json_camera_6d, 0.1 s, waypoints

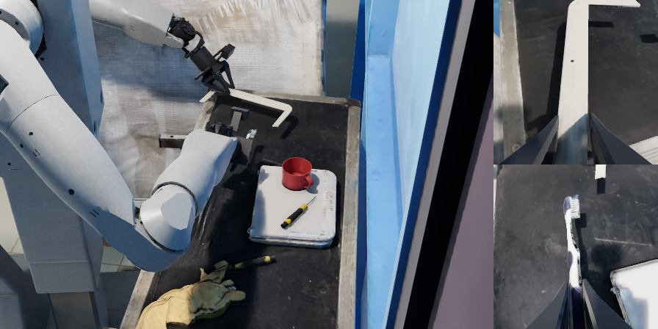R -19 -28 1773, 24 13 96, 94 23 -26, 15. L -53 -225 2034, 65 73 19, -42 56 -71, 32. Camera 1139, 0 -79 -62
{"right": {"position": [-0.019, -0.028, 1.773], "rotation": [0.256, -0.964, 0.072, 0.937, 0.230, -0.261], "gripper": 0.015}, "left": {"position": [-0.053, -0.225, 2.034], "rotation": [0.631, -0.386, -0.673, -0.422, 0.558, -0.715], "gripper": 0.032}}

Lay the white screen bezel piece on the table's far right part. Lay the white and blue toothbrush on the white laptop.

{"right": {"position": [0.011, 0.009, 1.725], "rotation": [0.215, -0.974, 0.076, 0.952, 0.192, -0.237], "gripper": 0.000}, "left": {"position": [-0.053, -0.225, 2.033], "rotation": [0.628, -0.391, -0.673, -0.423, 0.554, -0.717], "gripper": 0.000}}
